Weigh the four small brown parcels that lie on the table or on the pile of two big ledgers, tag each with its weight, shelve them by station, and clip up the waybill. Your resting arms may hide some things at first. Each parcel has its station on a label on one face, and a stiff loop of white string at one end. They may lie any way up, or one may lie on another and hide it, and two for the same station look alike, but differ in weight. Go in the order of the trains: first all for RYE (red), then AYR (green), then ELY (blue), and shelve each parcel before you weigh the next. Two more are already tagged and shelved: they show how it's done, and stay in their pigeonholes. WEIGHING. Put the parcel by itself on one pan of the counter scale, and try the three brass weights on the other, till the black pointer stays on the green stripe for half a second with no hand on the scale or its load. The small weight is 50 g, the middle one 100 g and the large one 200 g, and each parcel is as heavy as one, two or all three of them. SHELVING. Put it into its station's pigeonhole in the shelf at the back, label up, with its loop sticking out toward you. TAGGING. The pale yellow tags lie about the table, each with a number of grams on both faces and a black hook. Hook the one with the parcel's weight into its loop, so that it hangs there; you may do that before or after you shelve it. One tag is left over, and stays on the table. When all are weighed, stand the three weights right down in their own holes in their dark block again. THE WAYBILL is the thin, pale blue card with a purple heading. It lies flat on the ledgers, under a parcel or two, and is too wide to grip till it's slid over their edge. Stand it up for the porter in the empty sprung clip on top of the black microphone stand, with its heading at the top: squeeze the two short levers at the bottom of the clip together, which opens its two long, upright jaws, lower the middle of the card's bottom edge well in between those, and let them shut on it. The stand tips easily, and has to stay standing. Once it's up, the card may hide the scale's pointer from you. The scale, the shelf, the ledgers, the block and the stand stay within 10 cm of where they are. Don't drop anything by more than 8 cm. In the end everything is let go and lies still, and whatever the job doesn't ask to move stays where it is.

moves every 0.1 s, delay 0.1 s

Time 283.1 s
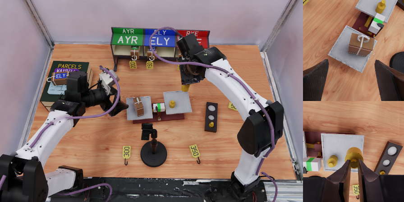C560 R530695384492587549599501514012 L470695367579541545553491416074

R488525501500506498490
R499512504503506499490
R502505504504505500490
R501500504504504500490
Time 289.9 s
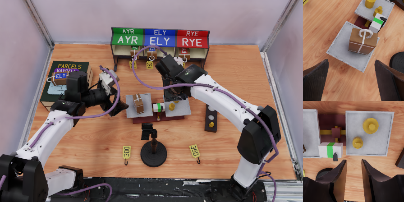C560 R518702370492587548599502512025 L470695367579541545553491416074

R504519505501502497500
R504515505501502497500
R505515504501502497500
R506515503500502496500
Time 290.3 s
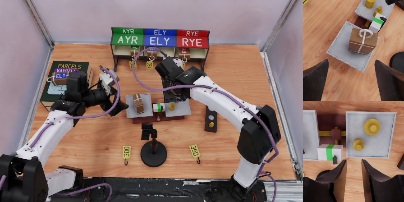C560 R517704370492587549599503512025 L470695367579541545553491416074

R507515502500502496500
R506512502500502497500
R504510502
R502506502
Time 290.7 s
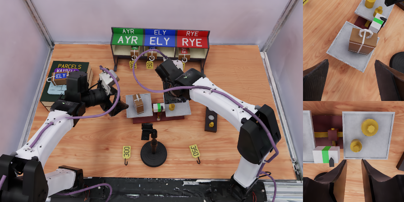C560 R519706370494587549599501510025 L470695367579541545553491416074

R501504502
R501503501
R501504500
R500504500
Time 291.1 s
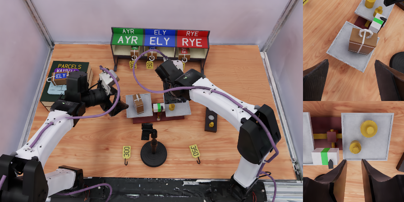C560 R519706371495586550600500510025 L470695367579541545553491416074

R500504500
R500502499
hold
hold
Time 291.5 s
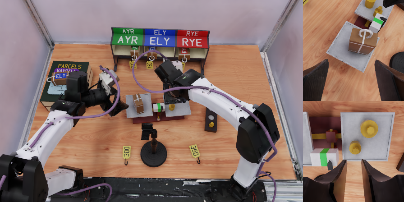C560 R519707371495587549600500510025 L470695367579541545553491416074

hold
R498509506501500501500
R497519513502499502500
R499527511501499501500
R501529508499499499500
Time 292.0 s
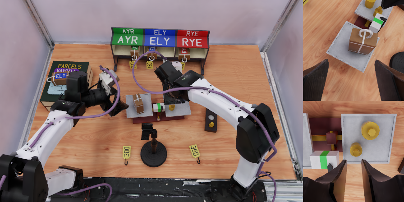C560 R519710372495587550600500510025 L470695367579541545553491416074

R501518506
R498507505
R498500504
R499500503
